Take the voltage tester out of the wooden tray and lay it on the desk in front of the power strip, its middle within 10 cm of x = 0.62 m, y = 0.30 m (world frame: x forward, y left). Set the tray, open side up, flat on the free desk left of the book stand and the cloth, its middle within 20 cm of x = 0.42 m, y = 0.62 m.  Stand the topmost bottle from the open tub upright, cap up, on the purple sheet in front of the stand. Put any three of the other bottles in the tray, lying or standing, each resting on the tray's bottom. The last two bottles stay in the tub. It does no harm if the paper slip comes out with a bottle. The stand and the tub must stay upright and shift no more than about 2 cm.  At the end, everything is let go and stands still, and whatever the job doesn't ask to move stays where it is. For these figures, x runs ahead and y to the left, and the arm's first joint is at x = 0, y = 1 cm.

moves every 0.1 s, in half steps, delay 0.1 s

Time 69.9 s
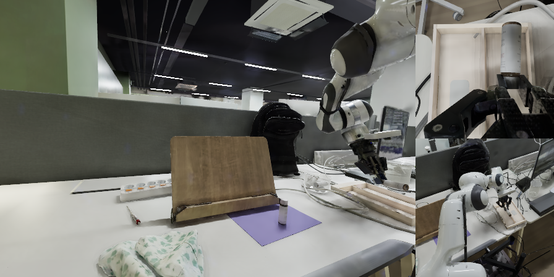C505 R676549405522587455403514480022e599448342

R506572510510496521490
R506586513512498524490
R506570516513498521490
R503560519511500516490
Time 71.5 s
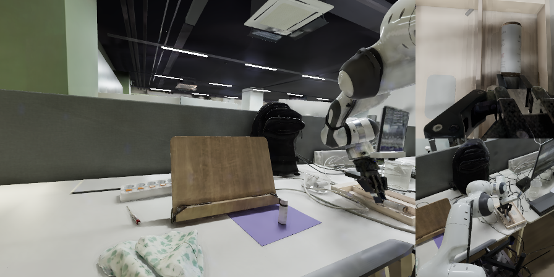C505 R677569404513589456403503476022e606460343

R488506508505504509490
R491506508507504508490
R491506508507504508514
R491506508507504508508
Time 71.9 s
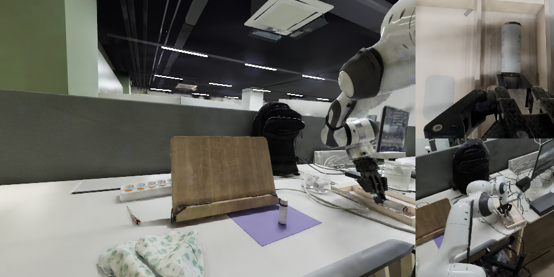C505 R677569404513589456403502476022e606461343

R491506508507504508508
R492504507505504506500
R495502507504502505500
R497500505
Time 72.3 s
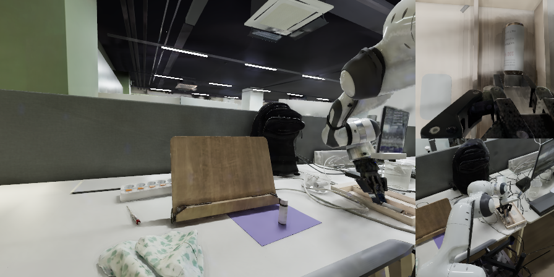C505 R676570404510590458402500478029e607461342

R497500503
hold
hold
hold
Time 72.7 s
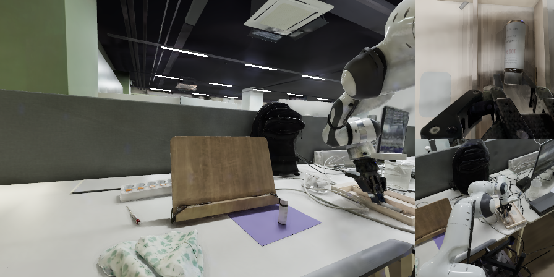C505 R676570405509591459402499478029e607460342

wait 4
R495468491496500501500
R489438484493500504500
R489422499497504500500
R490412516503510495500
R484426524508524491500
R474442525508538488500
